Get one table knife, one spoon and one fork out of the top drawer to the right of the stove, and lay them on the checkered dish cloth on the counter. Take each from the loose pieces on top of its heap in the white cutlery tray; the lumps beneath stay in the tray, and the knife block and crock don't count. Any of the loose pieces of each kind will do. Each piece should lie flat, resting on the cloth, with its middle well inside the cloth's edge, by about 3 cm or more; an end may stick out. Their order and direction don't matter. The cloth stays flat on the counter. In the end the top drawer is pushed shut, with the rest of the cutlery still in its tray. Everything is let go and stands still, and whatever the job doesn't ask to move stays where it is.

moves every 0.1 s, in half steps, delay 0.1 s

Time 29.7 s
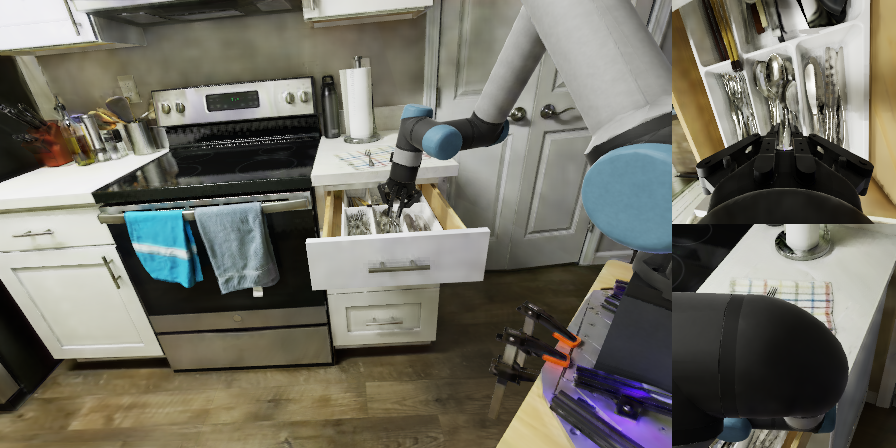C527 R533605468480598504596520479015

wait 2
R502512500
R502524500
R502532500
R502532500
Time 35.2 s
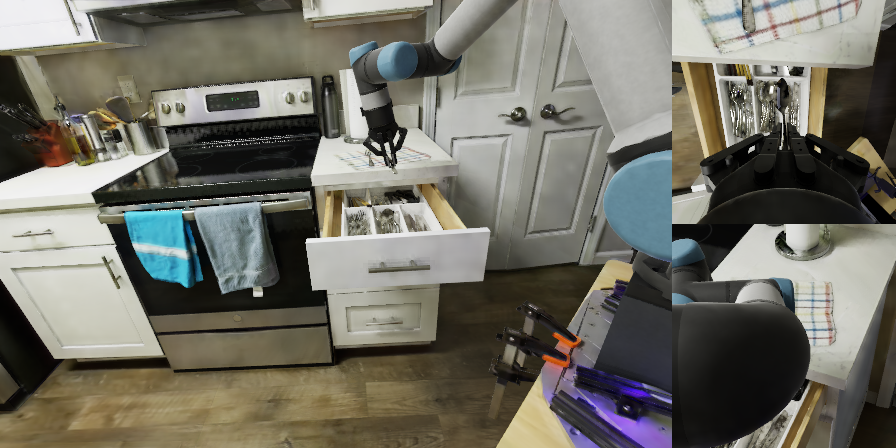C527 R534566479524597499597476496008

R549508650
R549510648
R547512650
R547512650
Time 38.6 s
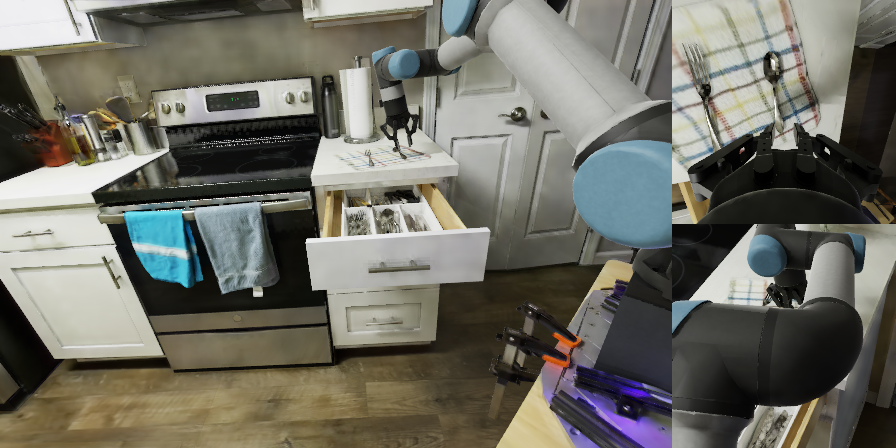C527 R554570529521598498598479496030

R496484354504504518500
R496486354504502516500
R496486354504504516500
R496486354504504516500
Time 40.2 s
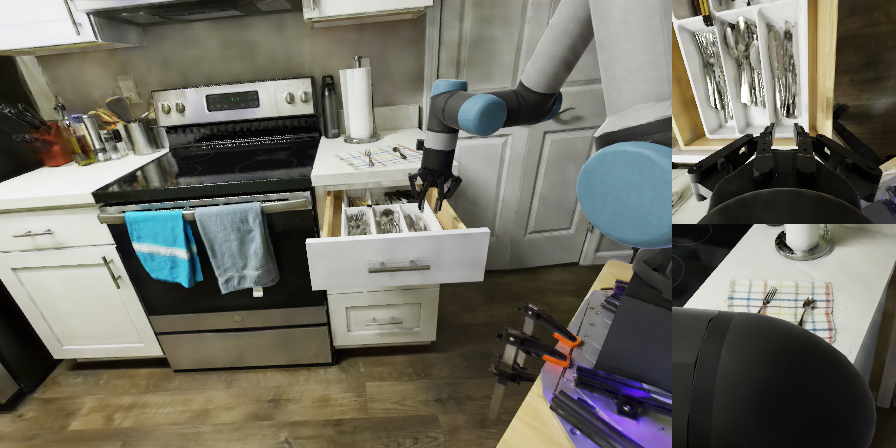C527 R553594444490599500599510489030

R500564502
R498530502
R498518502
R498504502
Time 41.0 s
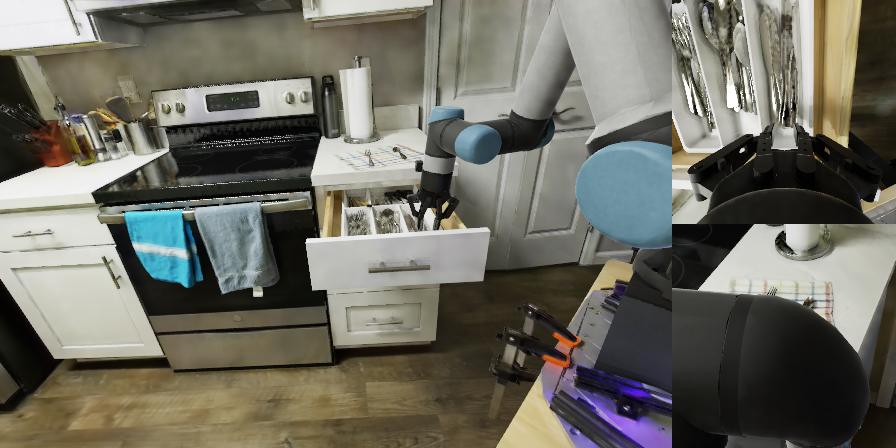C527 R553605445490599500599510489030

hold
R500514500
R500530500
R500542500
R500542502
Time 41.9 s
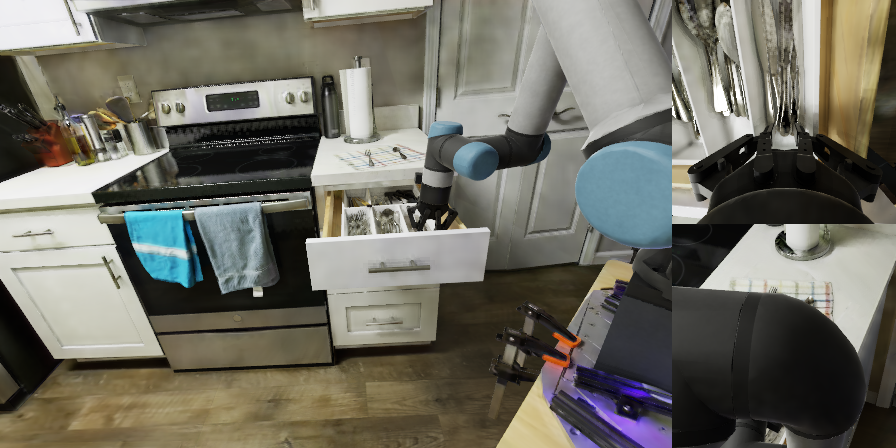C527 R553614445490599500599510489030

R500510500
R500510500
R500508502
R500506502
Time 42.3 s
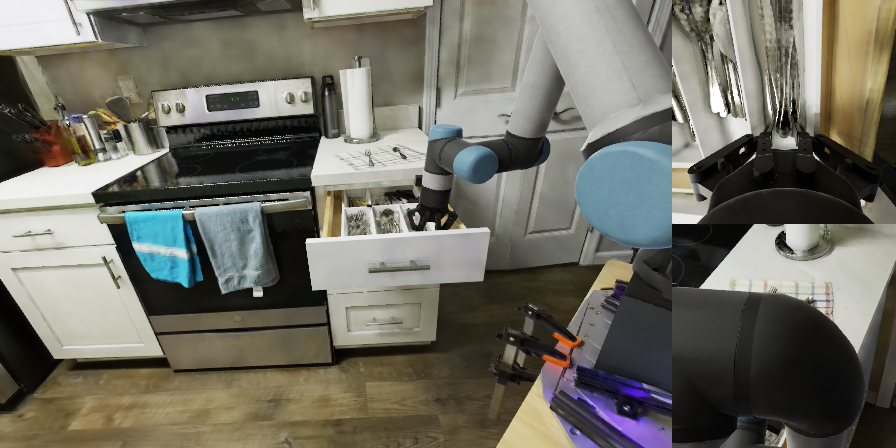C527 R553616445490599500599510489030

hold
R500504500
R498502498500500504500
hold
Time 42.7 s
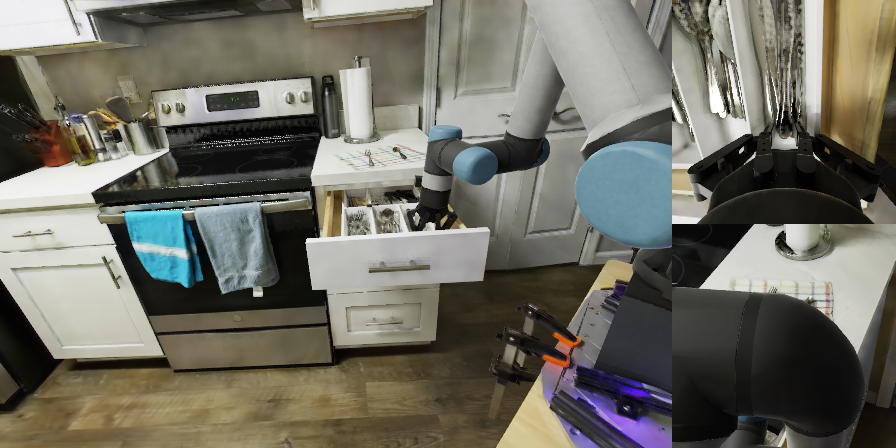C527 R553616445489599500599511489030

R498500498501500508500
R498500498501500510500
R498500498501500512500
R500500498501500512500
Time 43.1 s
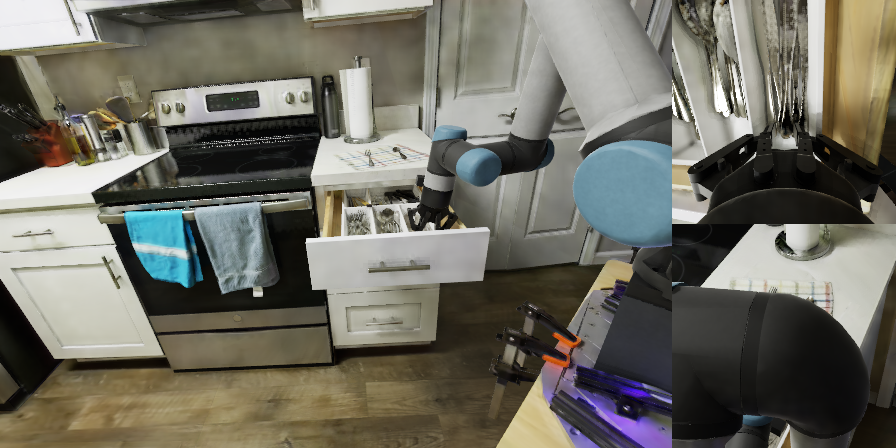C527 R552616445484599501598516489030

R502500498501500506500
hold
R500502498500500500470
R500500498498500500470
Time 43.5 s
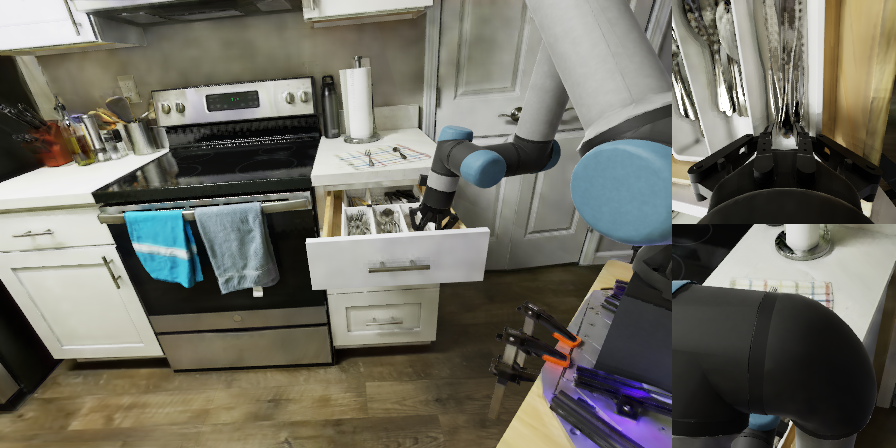C527 R552616445480598502597520489030

R500500498498500500471
R502500498500500500479
R500500502502500500479
R500500502500500500479
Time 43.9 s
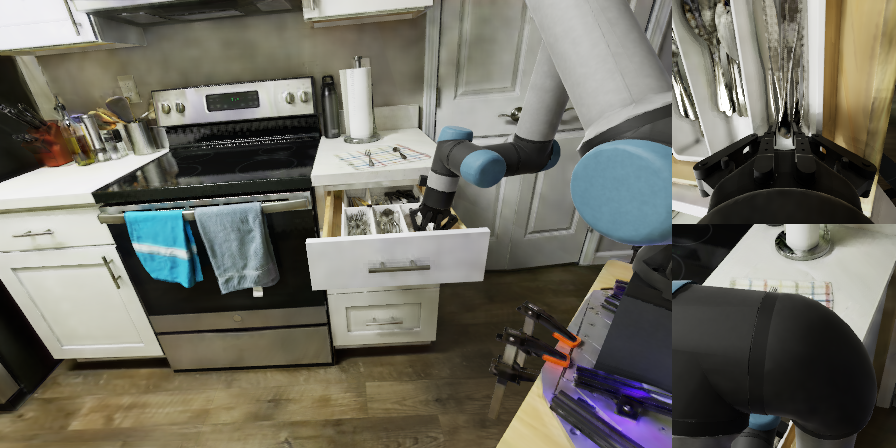C527 R552616445480598502597520489021

hold
hold
hold
hold
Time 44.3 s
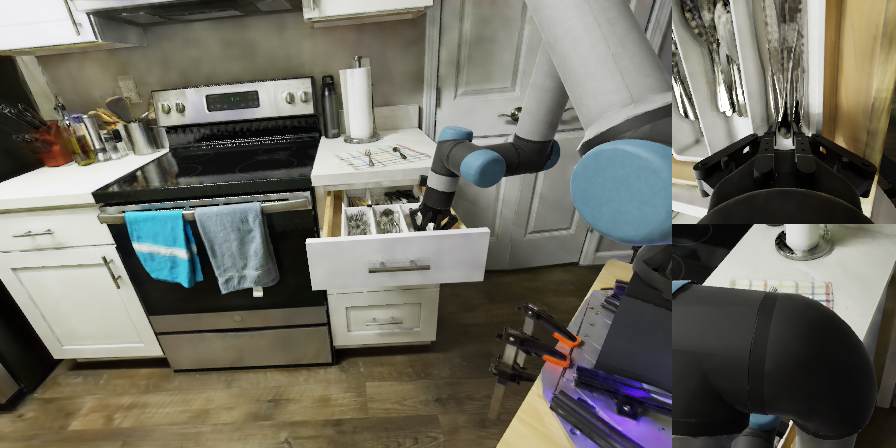C527 R552616445480598501597520489021

R500488500
R500476500
R498460500
R498450502
R498444502
R500442502
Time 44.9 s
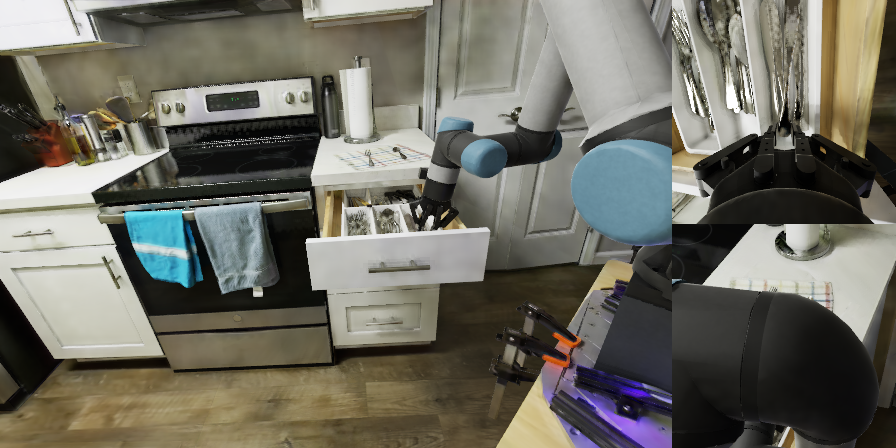C527 R552610445480598501597520489021

R500462500
R500480500
hold
hold
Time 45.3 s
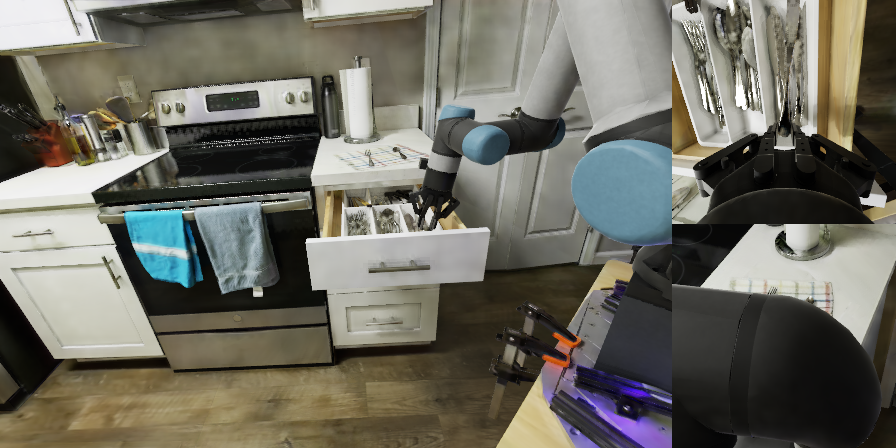C527 R552604445480598501597520489021

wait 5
R498482500502498498490
R498464500501496494490
R496422502503492488490
R494392503502490484490
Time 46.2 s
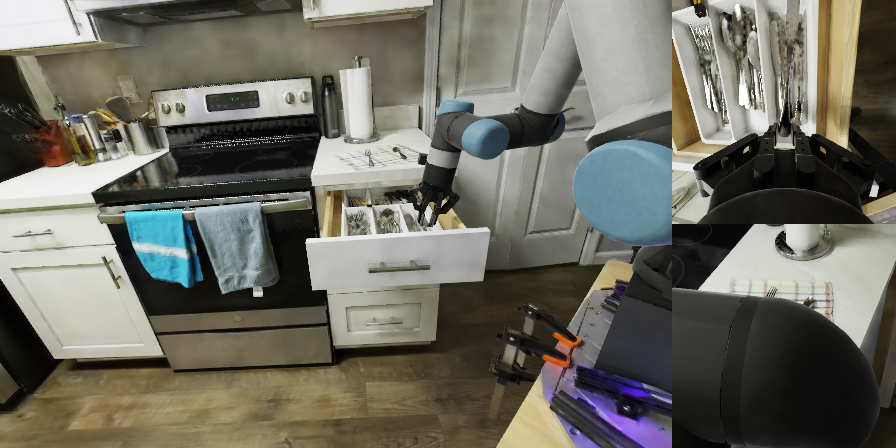C527 R552600445483598501598517490021

R491360509504486480490
R489350511504486478490
R483372554504486481490
R477400593503490486490
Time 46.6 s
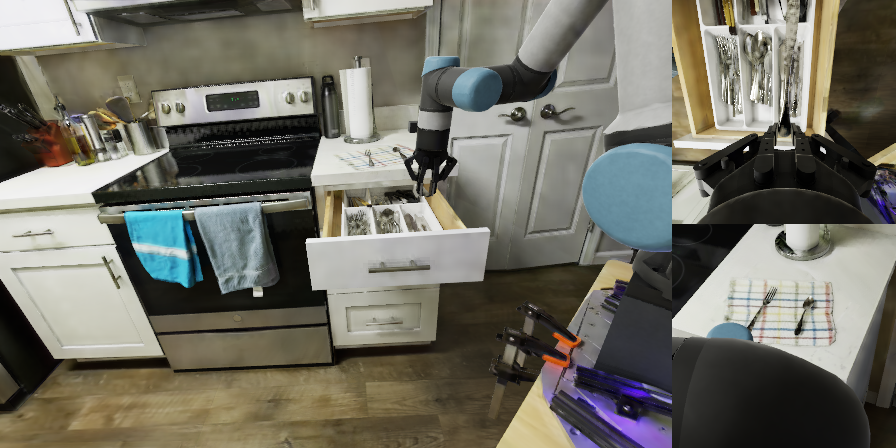C527 R550576446495600502600505498021

R473452637501494492490
R472482647
R473506655
R475508653
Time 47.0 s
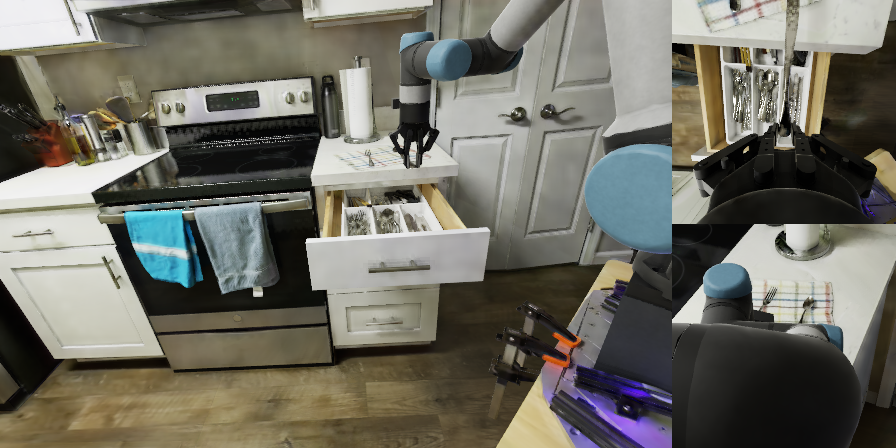C527 R546566469500600503600500502021

R475508653
R475510655
R475510655
R475510655
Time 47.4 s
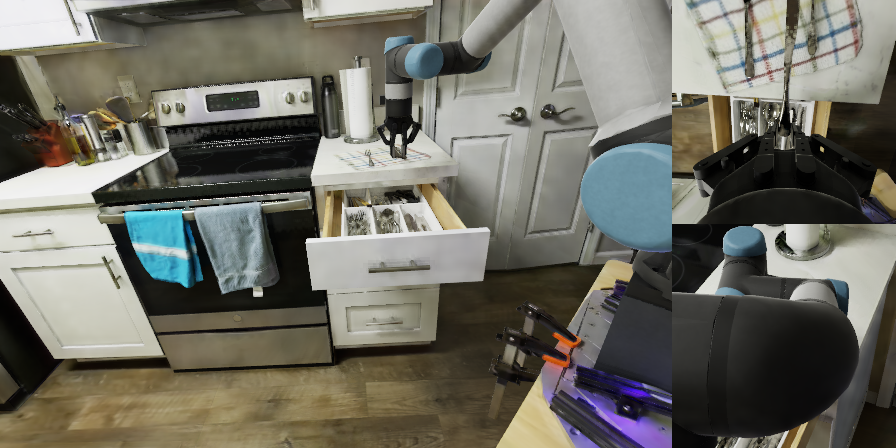C527 R541566493500600504600500502021

R481522631
R485532610
R492550561
R497558528
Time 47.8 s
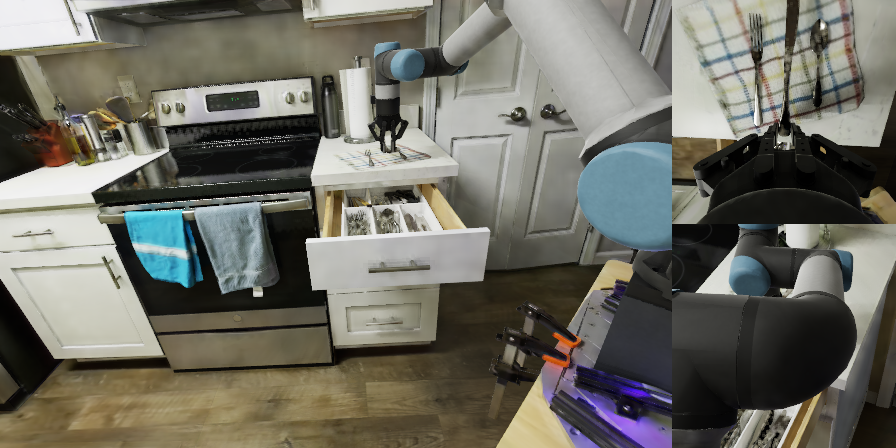C527 R537568518500600504600500502021

R502552500
R502540500
R502524500498500500514
R500518500498500500512
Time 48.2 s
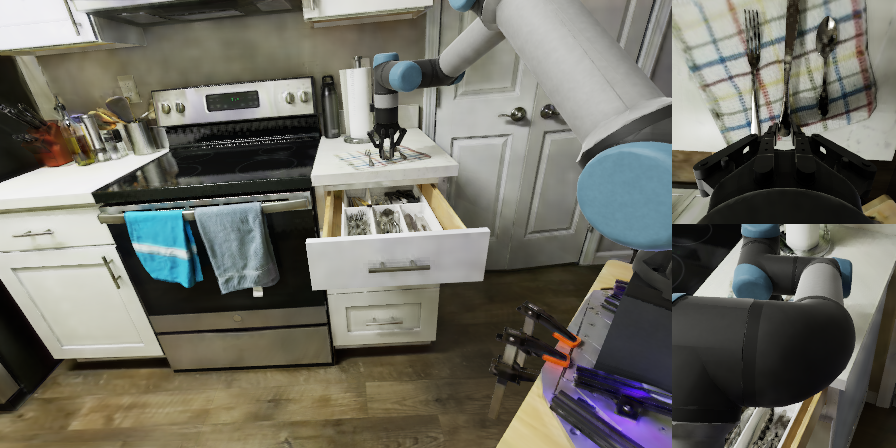C527 R537575521500600504600500502021

R500512500498500500512
R500512500500500500506
R502512500
R500508500
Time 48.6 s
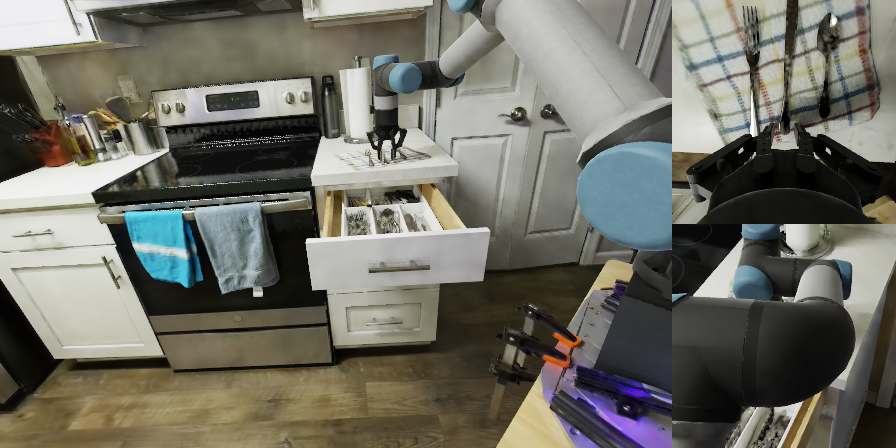C527 R537577522500600503600500502033

hold
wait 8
R500482498
R500464498
R503442466506500501467
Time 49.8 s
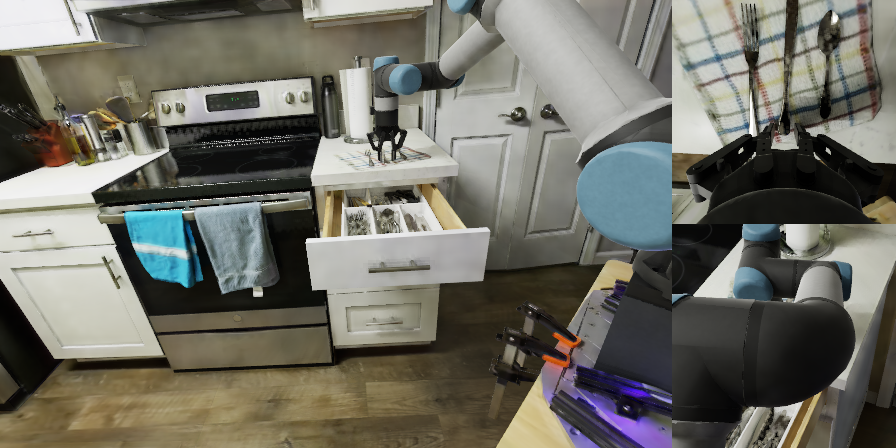C527 R537576521500600503600500502033

R505430433514502501467
R509448387524502500469
R509474366530502499484
R509496348532502501500
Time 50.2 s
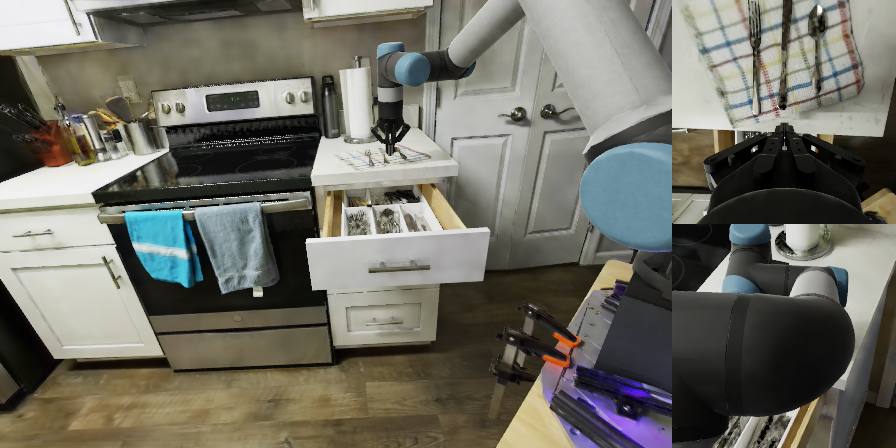C527 R538569507500599512600499501001

R509496348534502501500
R511496348532502501500
R511496348534502501499
R511496350532502501499
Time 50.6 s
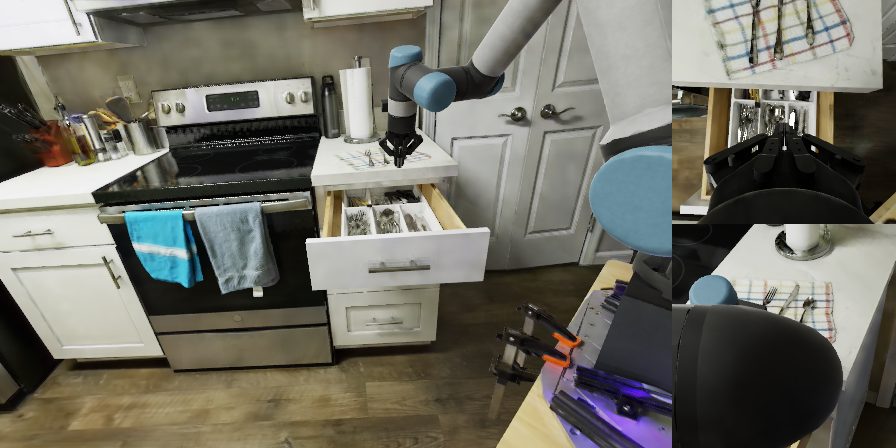C527 R540571483501596529600499500001

R509498350532502499499
R509500350532502499499
R509500348532502501499
R511500348532502501499
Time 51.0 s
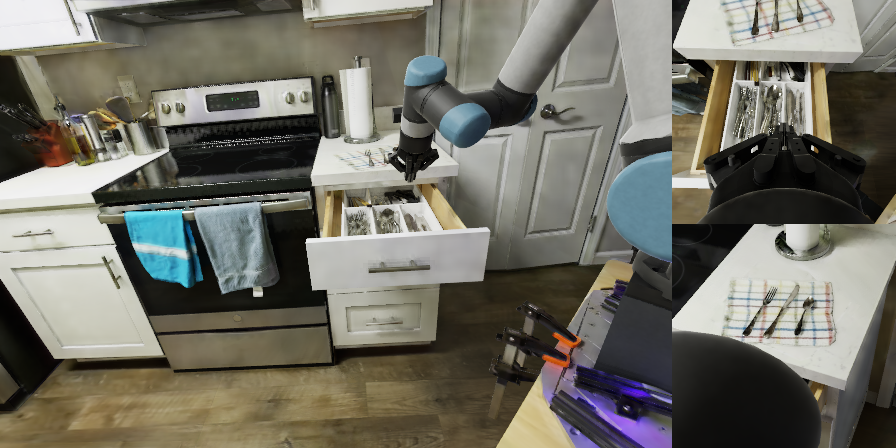C527 R542572451501587549600499499001

R511500350532502501499
R510518354532502501499
R510538358528502501499
R505584389520502500499
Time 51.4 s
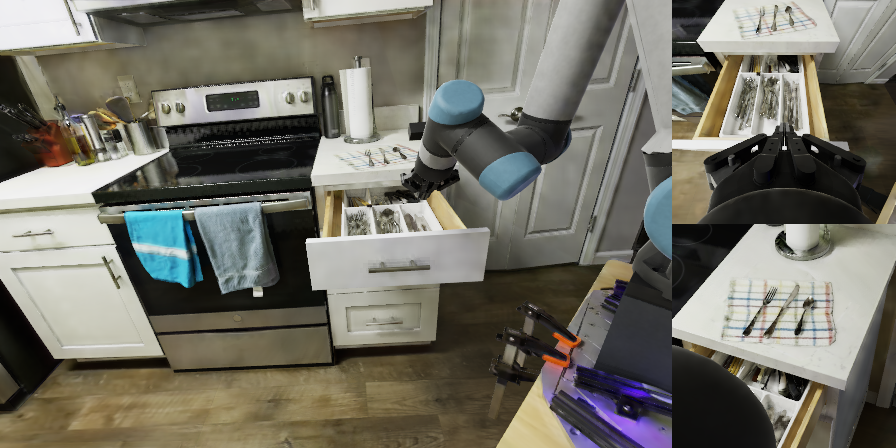C527 R544575424502576565600500497001

R504616419512502499499
R501628470
R502612498
R499572530
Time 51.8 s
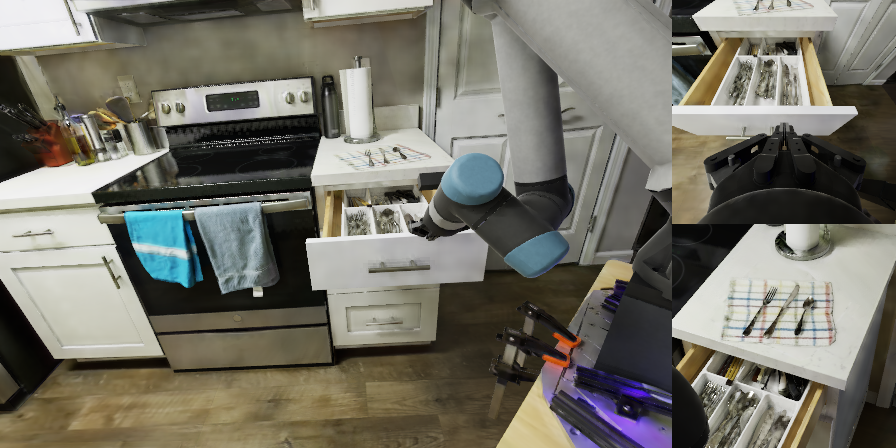C527 R545594411503571570600500497001

R500544538
R499514532
R499506514
hold
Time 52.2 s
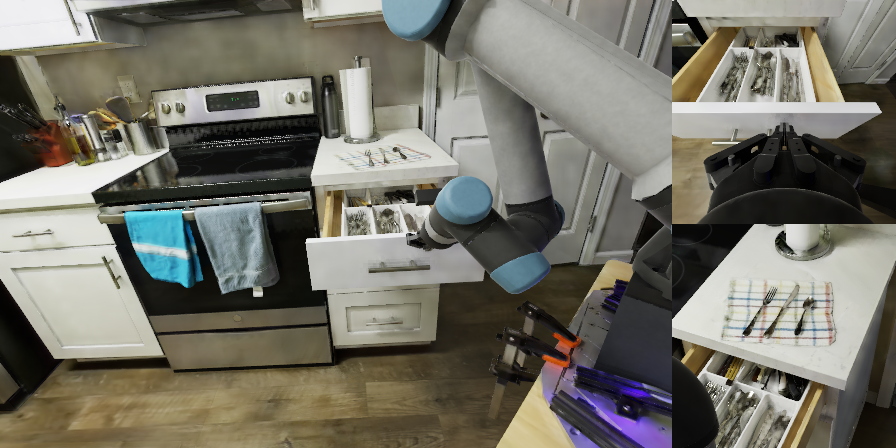C527 R545602416503571570600500496001

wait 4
R499498508
R500498516
R500498522
R500498524
R499498530
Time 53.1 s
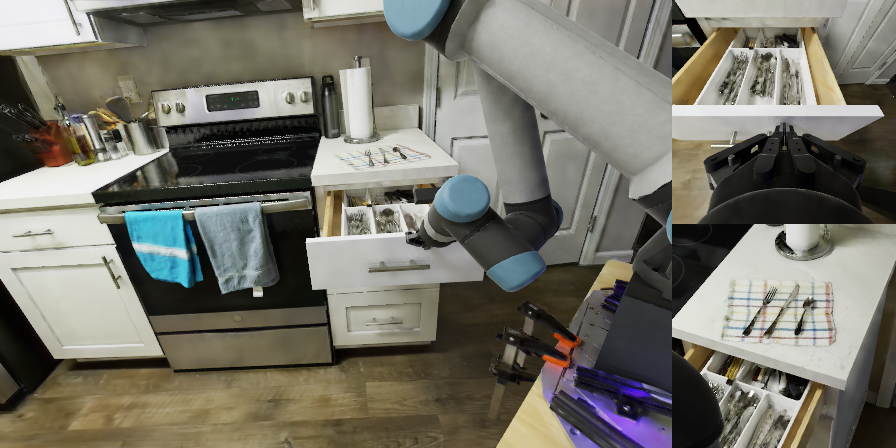C527 R545602418503571570600500496001

R500496538
R500496560
R501496576
R502496604
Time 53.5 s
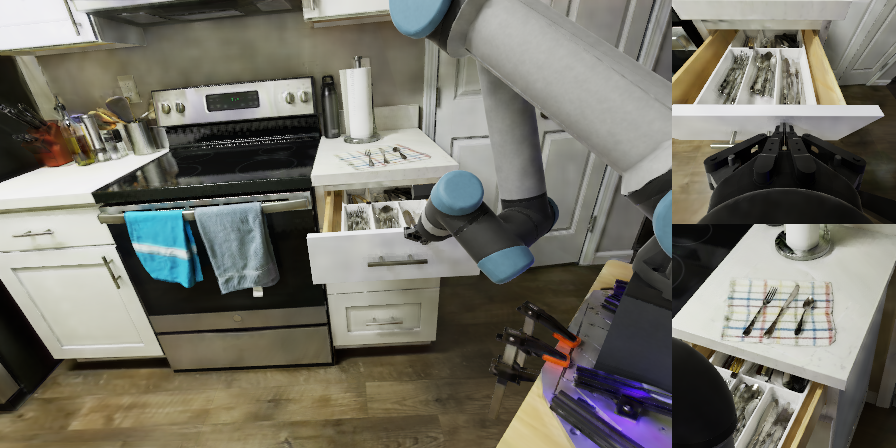C527 R545603424503571570600500497001

R504496618
R503496634
R503496634
R504494638
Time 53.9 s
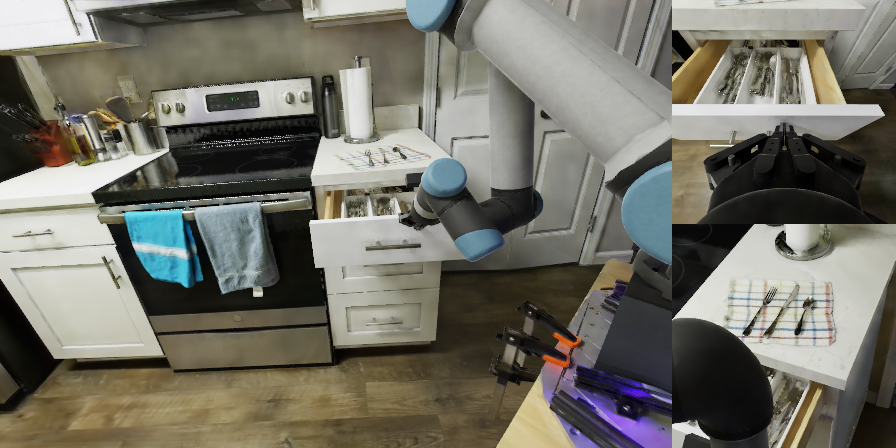C527 R546603447503571570600500496001

R504494638
R504494638
R503494636
R502496626
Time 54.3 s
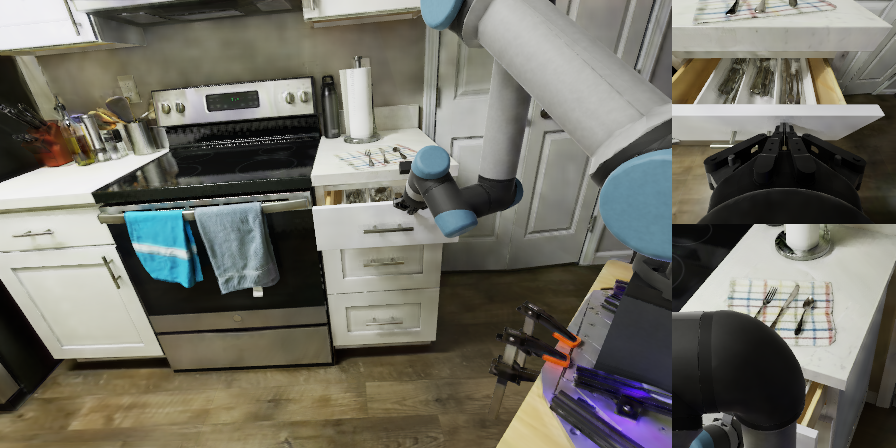C527 R547603471503571570600500496001

R504498620
R504500602
R505500590
R503502570
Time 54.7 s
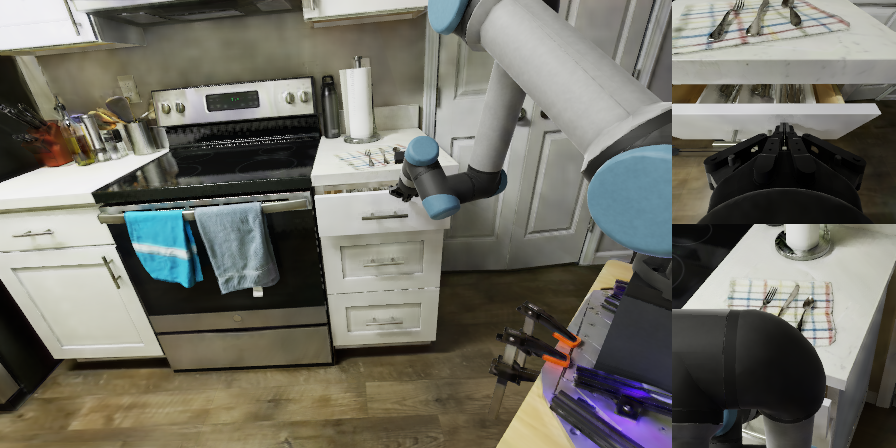C527 R547602492503571571600500496001

R502502562
R502504544
R501504532
R501504514
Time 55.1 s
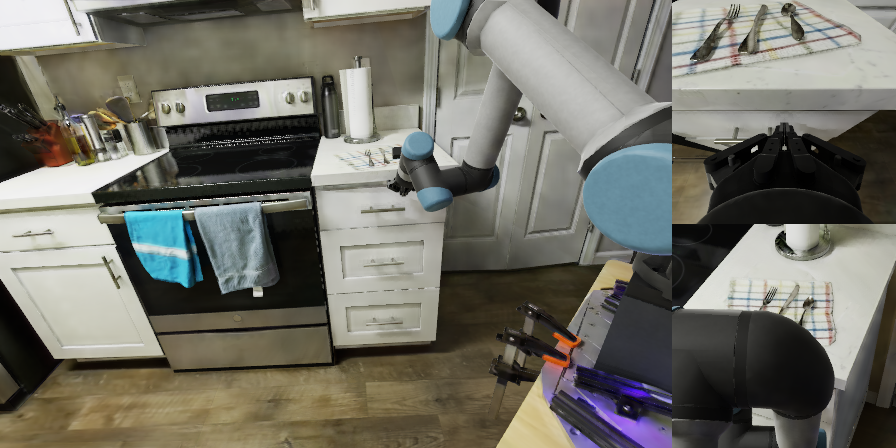C527 R548602503503571571600500496001

R501504506
hold
hold
hold
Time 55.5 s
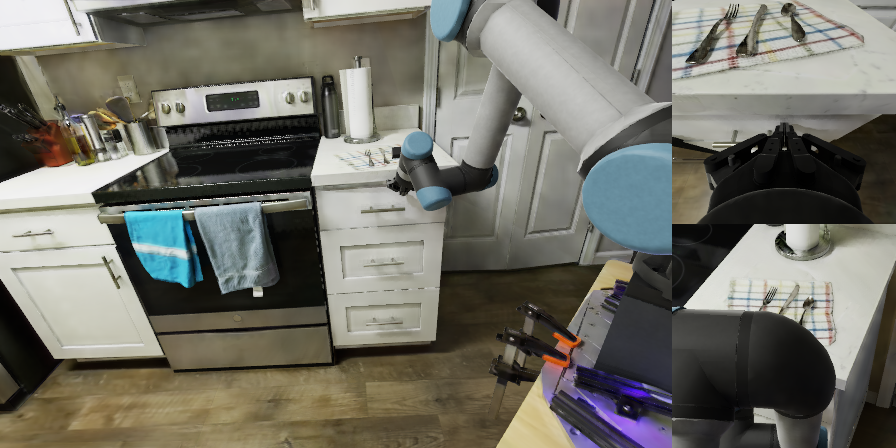C527 R548602504503571571600500496001

hold
hold
R499492488500500500540
R500486476500500500540
R497468448500500500540
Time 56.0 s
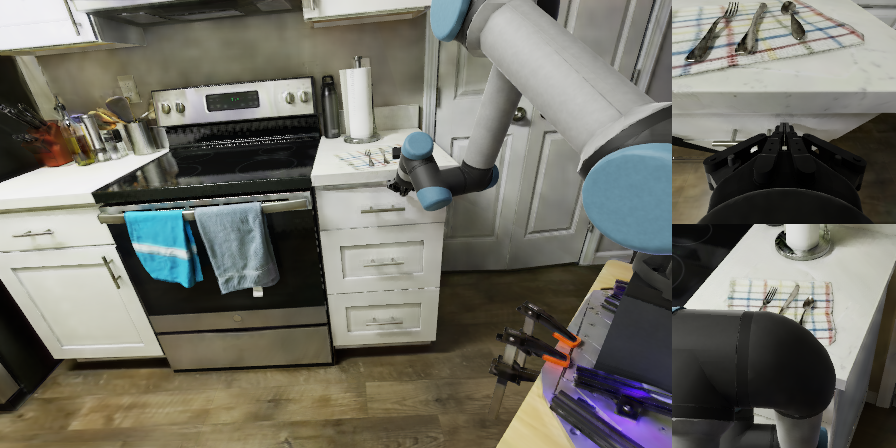C527 R548602503503571570600500496009

R497454430500500500540
R494440416502500500540
R496440416502500502540
R496450434502500502534
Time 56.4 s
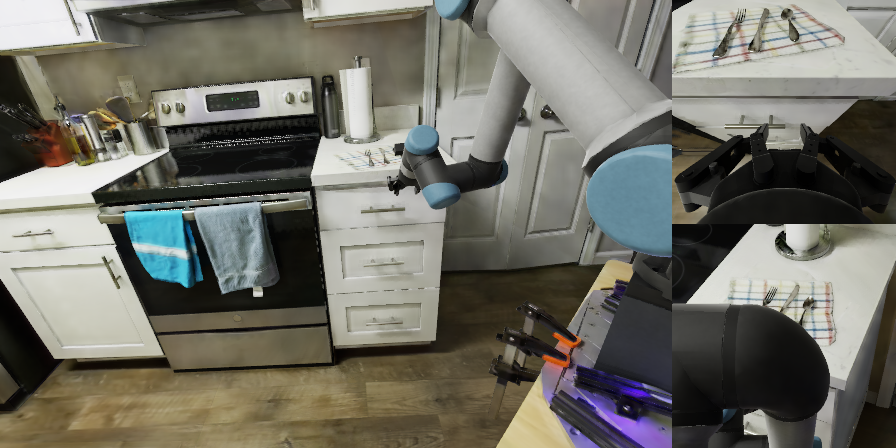C527 R548596490503572570600499496057

R495462452502500502522
R496476480502500500509
R497484492
R498490500
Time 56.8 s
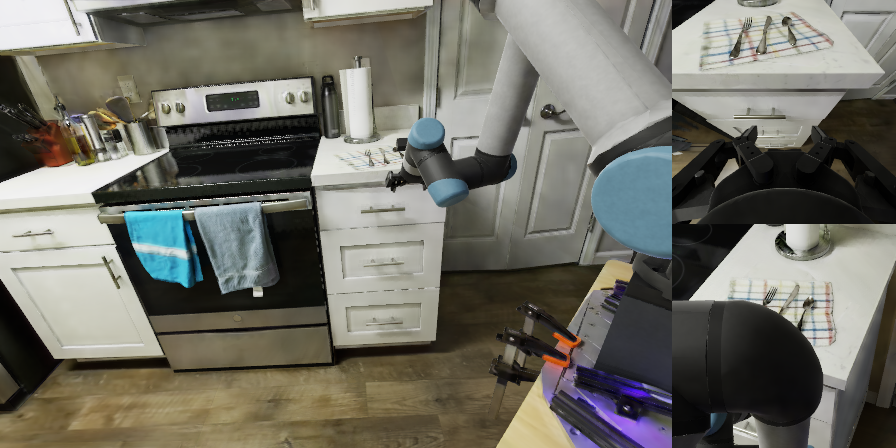C527 R547591482503572570600500497085

R498490500
R498490500
R498492500
R500496500
